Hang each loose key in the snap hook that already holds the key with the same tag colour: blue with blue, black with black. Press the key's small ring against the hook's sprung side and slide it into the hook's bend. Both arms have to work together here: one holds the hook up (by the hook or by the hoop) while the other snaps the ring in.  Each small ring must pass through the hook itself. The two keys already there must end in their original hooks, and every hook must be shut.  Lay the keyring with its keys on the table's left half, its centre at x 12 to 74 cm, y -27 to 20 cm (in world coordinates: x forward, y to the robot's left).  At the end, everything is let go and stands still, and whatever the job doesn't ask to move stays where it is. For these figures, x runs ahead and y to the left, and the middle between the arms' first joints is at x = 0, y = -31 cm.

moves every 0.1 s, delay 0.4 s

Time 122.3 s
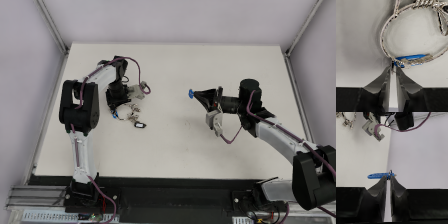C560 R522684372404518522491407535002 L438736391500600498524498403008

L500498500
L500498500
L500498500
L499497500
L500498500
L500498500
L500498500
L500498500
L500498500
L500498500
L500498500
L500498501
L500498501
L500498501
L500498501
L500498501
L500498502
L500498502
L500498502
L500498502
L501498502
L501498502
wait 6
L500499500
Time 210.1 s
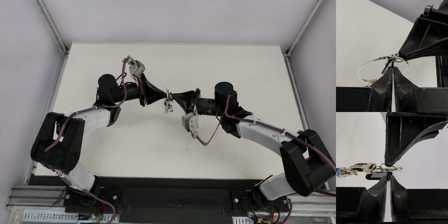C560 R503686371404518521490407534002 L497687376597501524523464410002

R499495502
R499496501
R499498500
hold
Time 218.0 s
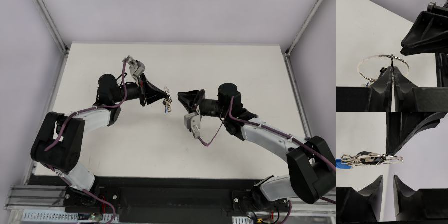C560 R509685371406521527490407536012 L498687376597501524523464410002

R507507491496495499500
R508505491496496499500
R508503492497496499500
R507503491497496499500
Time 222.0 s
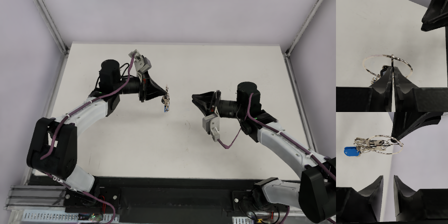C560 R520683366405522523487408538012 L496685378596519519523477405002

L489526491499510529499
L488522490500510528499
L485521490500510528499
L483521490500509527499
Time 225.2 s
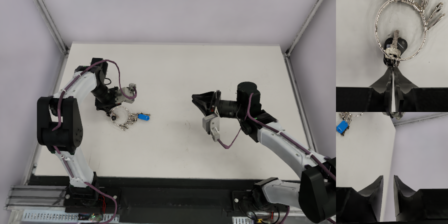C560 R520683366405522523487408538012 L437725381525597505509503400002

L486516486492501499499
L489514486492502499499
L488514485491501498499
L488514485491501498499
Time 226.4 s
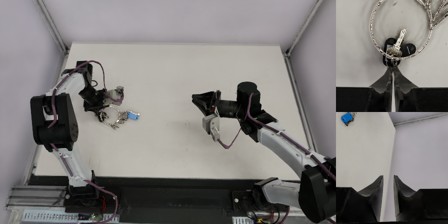C560 R520682366405522523488408538012 L424729382524597506507505400002

L498510485491500498499
L499508486492500498499
L501504488494500498499
L502500492496501499499
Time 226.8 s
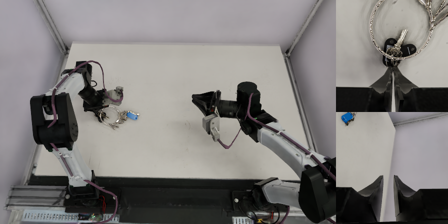C560 R520682366405522523488408538012 L424730382525597506507504400002

L503499495
L502498498
L502498501
L502499502
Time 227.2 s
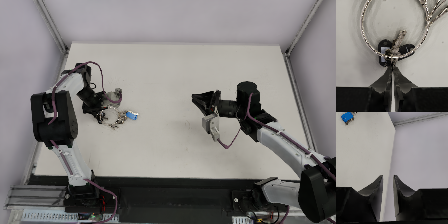C560 R520682366405522523488408538012 L423732380525597501507499400002

L501499503
L501499504
L501499504
L501498504
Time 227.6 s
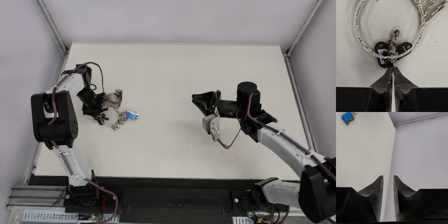C560 R520682366405522523488408538012 L423732378525597498506496400002

L501498504
L500499503
L500499502
hold
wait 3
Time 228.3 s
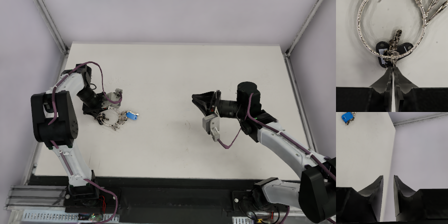C560 R520682366405522523488408538012 L423732378526597498506497400002

hold
hold
hold
L500500500500500500514
L500500500500500500512
L500500500500500500510
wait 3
L500499500
L500498500
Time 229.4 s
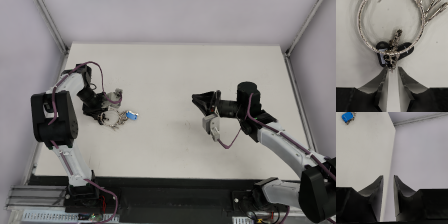C560 R520682366405522523488408538012 L423732378526597498506497400013

L499496500
L498493500
L497488500
L496484498
L494477496500499499500
L492471494
L489462494499499497500
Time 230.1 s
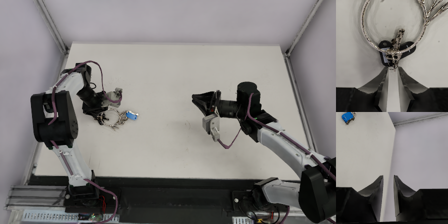C560 R520682366405522523488408538012 L423731379526597499506498400013

L489454495500499495500
L490450494501499493500
L492451490500499491500
L496465487498500492500
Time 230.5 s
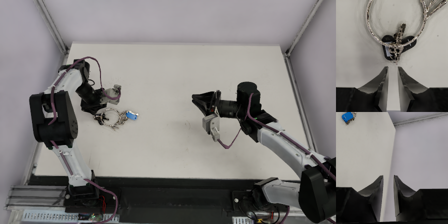C560 R520683366405522523487408538012 L422726380526597499506497400013

L499477486498500494500
L502489486497500496500
L502494488498500498500
L501495491
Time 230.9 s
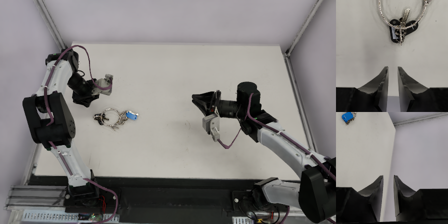C560 R520683366405522523487408538012 L418714383531595502507500400013

L500495493
L500495494
L499496494
L499500495
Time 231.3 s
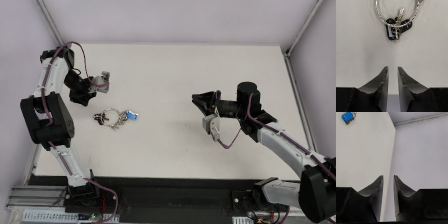C560 R520683366405522523487408538012 L418711381533594500506498400013

L500503496
L500505497
L500503499
hold
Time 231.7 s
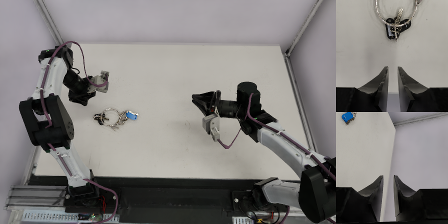C560 R520683366405522523487408538012 L418708380534594501506499400013

hold
hold
hold
hold
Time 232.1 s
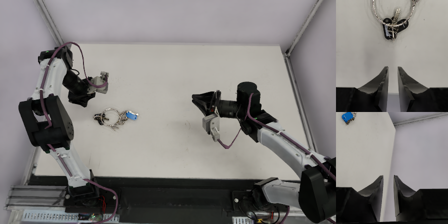C560 R520683366405522523487408538012 L418709379534594500506498400013

hold
hold
hold
hold
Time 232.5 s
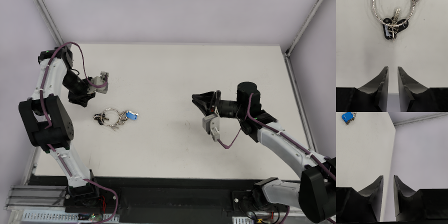C560 R520683366405522523487408538012 L418709379534594500506498400013

hold
hold
hold
hold
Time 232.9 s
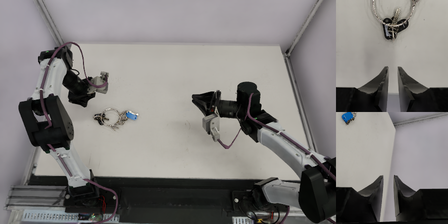C560 R520683366405522523487408538012 L418709379534594500506498400013

done
